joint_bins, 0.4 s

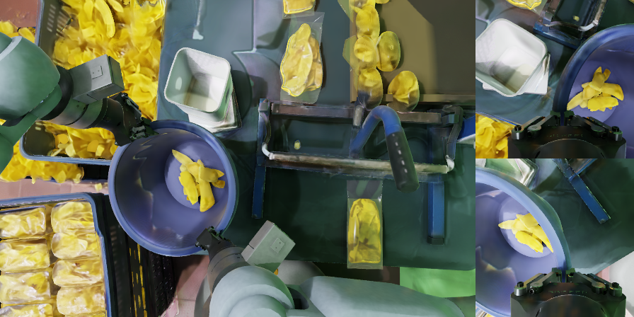R joints -3 70 -42 112 148 32 85, 365 105 200, 15 33 -93, -63 -69 -34, 6. L joints -54 -60 116 -68 -69 24 59, 563 220 220, -6 -23 -97, -95 -28 13, 6. Camera 463 -7 847, 7 9 -99, 1 -100 -9

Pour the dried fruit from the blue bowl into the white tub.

148 135 124 122 126 125 138 0 117 138 126 126 126 125 126 0
